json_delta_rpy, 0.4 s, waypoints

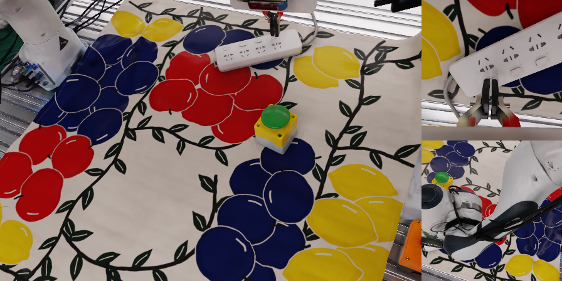R 537 249 55, 1 0 -100, -99 -17 -1, 0. Camera 866 -444 775, -39 40 -83, 87 45 -19

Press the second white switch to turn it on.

{"arm": {"position": {"x": -39.4, "y": -22.3, "z": -9.1}, "rotation": {"roll": 0.0, "pitch": 0.8, "yaw": 1.5}}}
